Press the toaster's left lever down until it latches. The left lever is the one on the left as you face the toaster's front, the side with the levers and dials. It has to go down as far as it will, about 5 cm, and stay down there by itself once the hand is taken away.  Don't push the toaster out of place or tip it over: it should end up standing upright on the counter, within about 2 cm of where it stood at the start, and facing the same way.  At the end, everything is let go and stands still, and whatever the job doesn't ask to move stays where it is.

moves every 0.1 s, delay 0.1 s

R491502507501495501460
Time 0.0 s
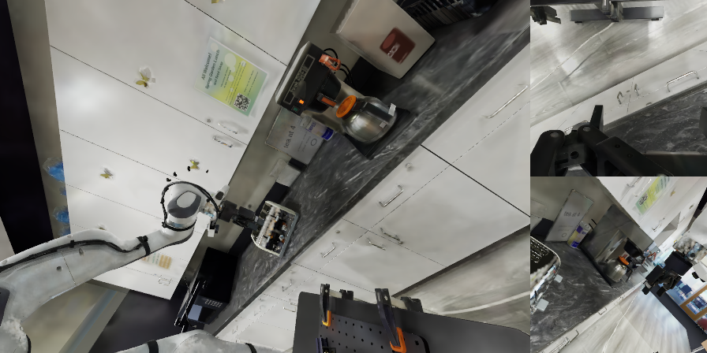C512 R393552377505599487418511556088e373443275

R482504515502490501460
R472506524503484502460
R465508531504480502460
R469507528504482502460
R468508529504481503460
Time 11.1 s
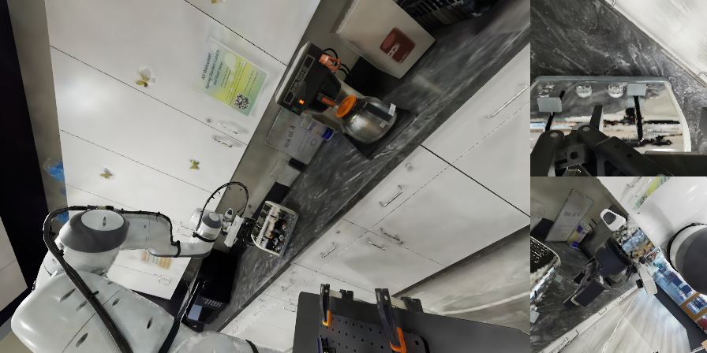C512 R342574418492599511414499449089e382450314

hold
hold
hold
hold
hold
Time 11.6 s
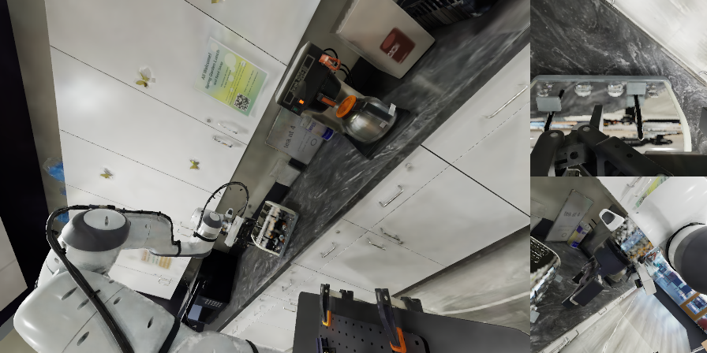C512 R342574418492599511414499449089e382450314

hold
hold
hold
hold
hold
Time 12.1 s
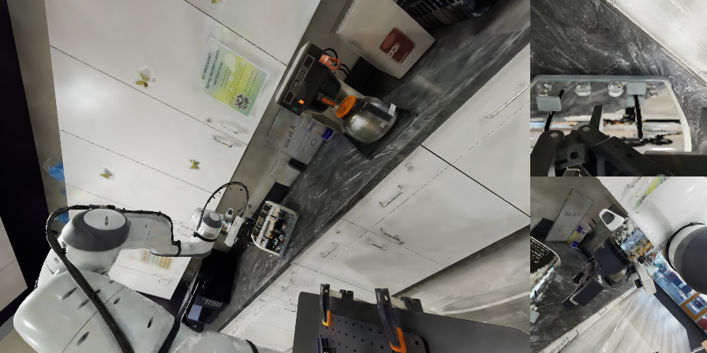C512 R342574418492599511414499449089e382450314

hold
hold
hold
hold
hold
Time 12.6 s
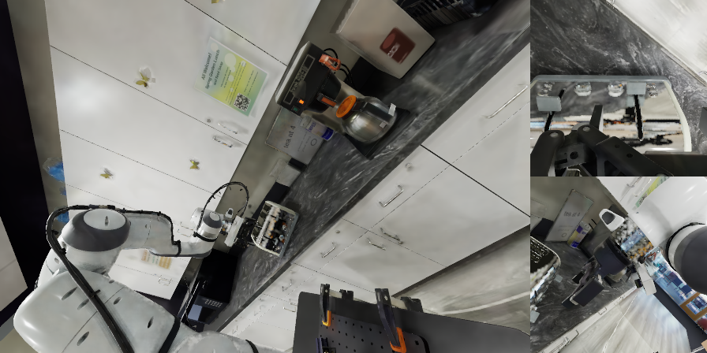C512 R342574418492599511414499449089e382450314

done
